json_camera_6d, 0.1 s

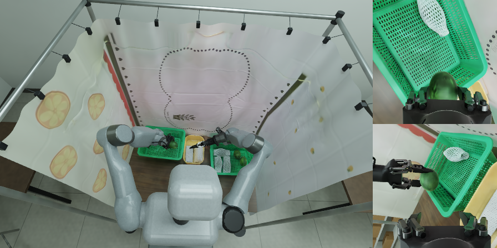R 44 172 1378, -88 34 34, 39 6 92, 79. L -109 147 1411, 22 24 95, 53 -84 9, 56. Camera 1468, 2 -52 -85
{"right": {"position": [0.044, 0.172, 1.378], "rotation": [-0.290, -0.939, 0.187, 0.387, 0.064, 0.920], "gripper": 0.079}, "left": {"position": [-0.109, 0.147, 1.411], "rotation": [-0.818, -0.483, 0.312, 0.531, -0.843, 0.085], "gripper": 0.056}}

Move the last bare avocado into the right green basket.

{"right": {"position": [0.007, 0.167, 1.382], "rotation": [-0.303, -0.937, 0.173, 0.325, 0.069, 0.943], "gripper": 0.079}, "left": {"position": [-0.072, 0.158, 1.401], "rotation": [-0.583, -0.722, 0.373, 0.763, -0.644, -0.055], "gripper": 0.052}}
